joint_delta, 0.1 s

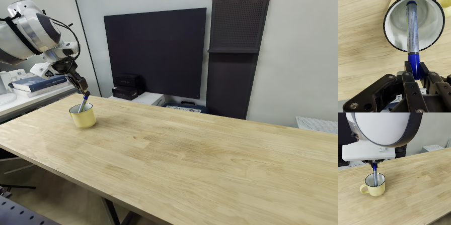R joints 36 32 -11 -118 -24 161 68, 587 257 144, 29 -10 -95, 33 94 0, 17. Camera 81 -334 393, 81 33 -48, 34 -94 -6

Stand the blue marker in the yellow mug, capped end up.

R518537479508483532522483
